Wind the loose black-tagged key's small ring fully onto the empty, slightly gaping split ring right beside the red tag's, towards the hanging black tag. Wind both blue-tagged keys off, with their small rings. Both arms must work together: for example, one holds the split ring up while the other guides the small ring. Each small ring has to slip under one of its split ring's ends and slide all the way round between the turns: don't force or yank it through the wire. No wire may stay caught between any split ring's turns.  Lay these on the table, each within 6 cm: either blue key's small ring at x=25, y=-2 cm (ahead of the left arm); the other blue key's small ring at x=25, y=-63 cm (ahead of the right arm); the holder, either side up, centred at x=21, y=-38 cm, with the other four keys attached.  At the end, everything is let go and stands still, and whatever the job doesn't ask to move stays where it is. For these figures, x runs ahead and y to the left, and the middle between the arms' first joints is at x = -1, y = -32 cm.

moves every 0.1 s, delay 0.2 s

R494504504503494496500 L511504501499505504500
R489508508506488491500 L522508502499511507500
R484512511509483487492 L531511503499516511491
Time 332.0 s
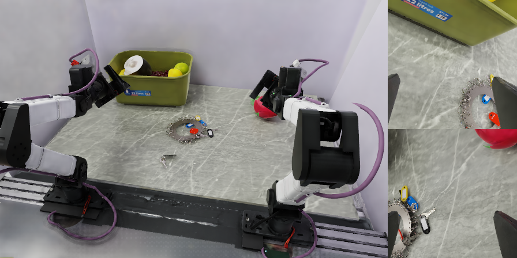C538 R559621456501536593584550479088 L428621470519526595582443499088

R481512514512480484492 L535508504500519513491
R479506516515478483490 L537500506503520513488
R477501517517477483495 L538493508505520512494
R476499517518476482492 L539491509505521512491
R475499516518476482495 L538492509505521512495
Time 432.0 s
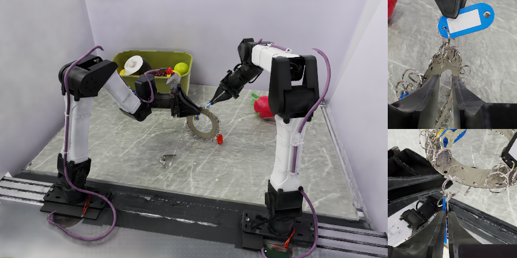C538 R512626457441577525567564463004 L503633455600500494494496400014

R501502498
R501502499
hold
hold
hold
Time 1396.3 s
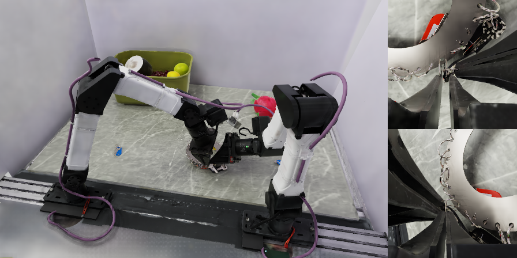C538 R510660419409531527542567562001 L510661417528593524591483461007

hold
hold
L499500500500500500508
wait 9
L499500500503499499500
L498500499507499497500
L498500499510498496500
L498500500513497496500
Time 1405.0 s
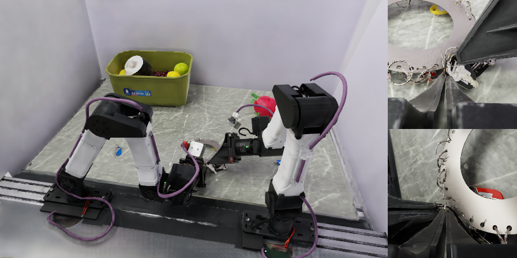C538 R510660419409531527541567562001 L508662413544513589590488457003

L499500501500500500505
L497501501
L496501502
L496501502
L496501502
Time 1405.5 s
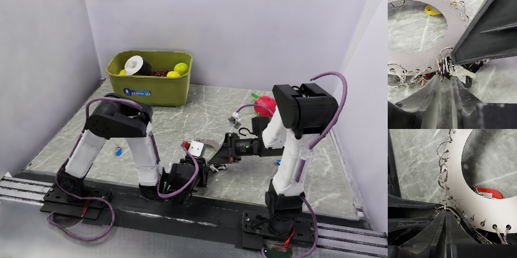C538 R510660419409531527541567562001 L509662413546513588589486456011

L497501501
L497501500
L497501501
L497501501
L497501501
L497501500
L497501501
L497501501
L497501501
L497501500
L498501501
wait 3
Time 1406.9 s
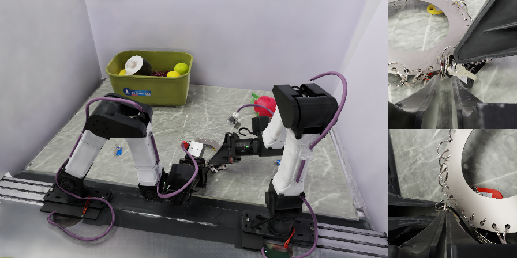C538 R510660419409531527541567562001 L509662413545513588589487456011

L500500500496500502500
L499500500491501504500
L500498499487501505500
L504495499485503504500
L505499500483503504500
L505504501483503506500
L505505500481503507500
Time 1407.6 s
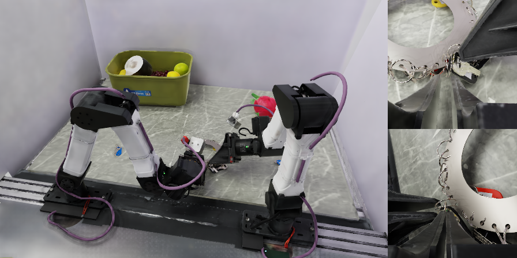C538 R510660419409531527541567562001 L507661413544523587590488457011

L506502500479504507500
L506499499478504506500
L505498499477504506500
L504499498477504507500
L505499497477504507500
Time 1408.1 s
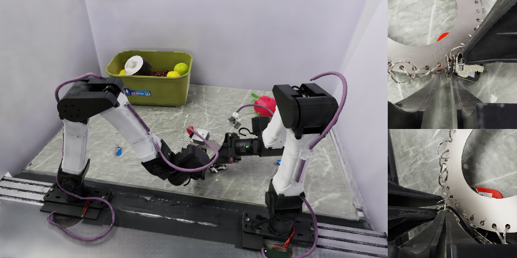C538 R510660419409531527541567562001 L508662414543544579590488458011

L504498497477504507500
L504497497477504507500
L504495497477504506500
L505494497477503506500
L505493497478503505500
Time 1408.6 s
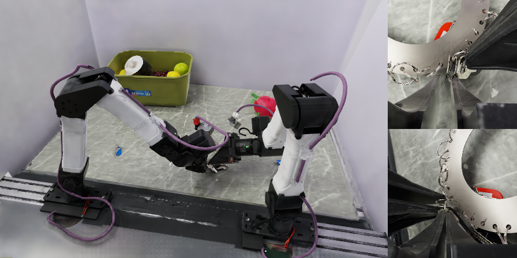C538 R510660419409531527541567562001 L508663415538566564590488459011

L505493498480503504500
L505496498481503504500
L504499497481503505500
L505501497481503506500
L504504497481503507500
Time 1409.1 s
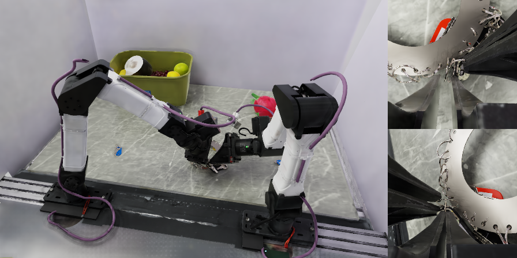C538 R510660419409531527541567562001 L508661416534581548591485461011

L503505497482504507500
L504504498482504506500
L503503497486504504500
L503502497490504502500
L503502496494503501500
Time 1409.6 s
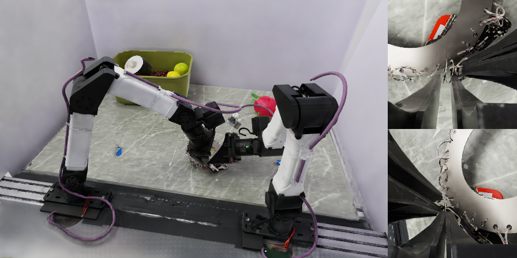C538 R510660419409531527541567562001 L509661417528591530592484463011

L504501497496503500500
L505501499497502500500
L506501500497502500500
L506500501
L505499502
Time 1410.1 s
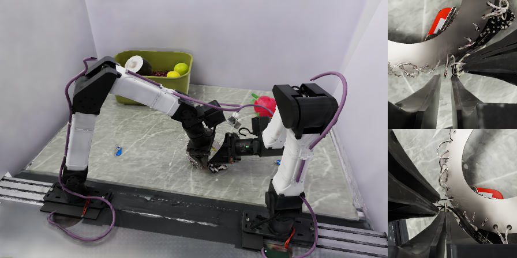C538 R510660419409531527541567562001 L509661416527593526591484462011

L504498502
L504498502
L504498502
L503498502
L503499502
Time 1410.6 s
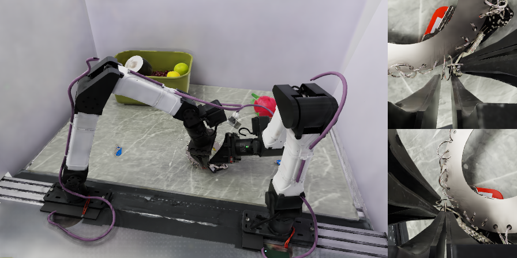C538 R510660419409531527541567562001 L509662416526594523591484461011

L503499502
L502499502
L502499502
L502499502
L502500502
L502500502
L502499502
L502500501
L502500501
L502500501
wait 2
L501500501
L501500502
L502500502
L502501503
L502501503
L501500502
L501499502
L501499502
hold
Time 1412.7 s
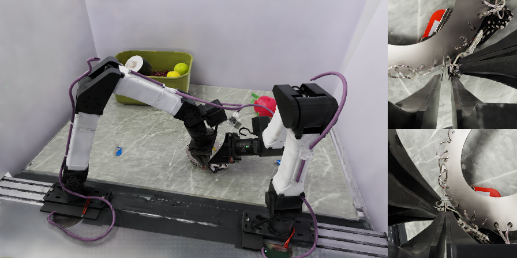C538 R511660419409532528542567561001 L510662417527593524591484462011

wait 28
L501500500500500499495
L501500500500500499495
L500500499500500500495
L498501499
L498501499
L498501499
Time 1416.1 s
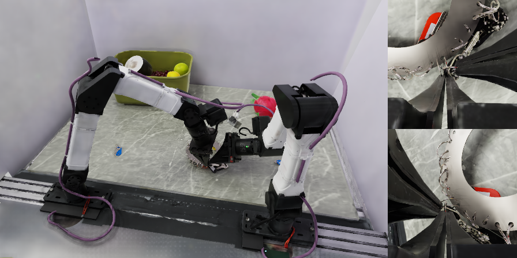C538 R511660419409532528542566562001 L510661417528593524591483461003

L498501499
L498501499
L498501499
L498501500
L498501500
L498501500
L498501500
L498501500
L498500500
L498501500
L498501500
L498501500
L498501499
L498501499
L498501500
hold
L498501499
L498500499504499499500
L498500499509499497500
L497500498513498495500
L497500499515497494500
L497500500515496494500
R501499502 L497500501515496494500
R501499503 L497500501516496493500
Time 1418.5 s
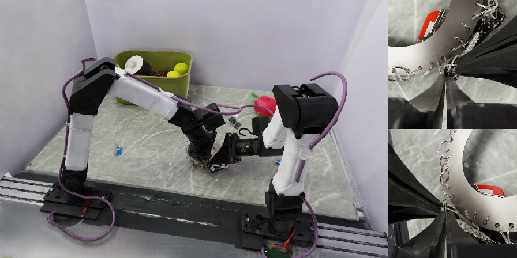C538 R510660418409532526541567561001 L510661416532589533590483459003

R501499503 L497500501516496493500
R501499503 L497500501516496493500
R501499503 L496500501515496494500
R501499503 L496500501515496493500
R501499503 L496500500515496493500
